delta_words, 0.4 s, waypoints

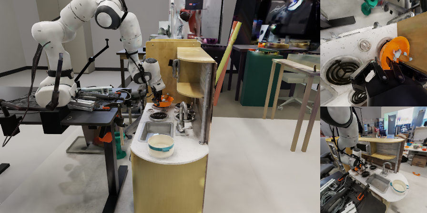R -7 506 1425, 13 91 39, 30 -41 86, 39. Camera 564, 0 35 94, 100 0 0

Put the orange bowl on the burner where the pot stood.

R right 2 down 4 away 3 cw 1 close 1
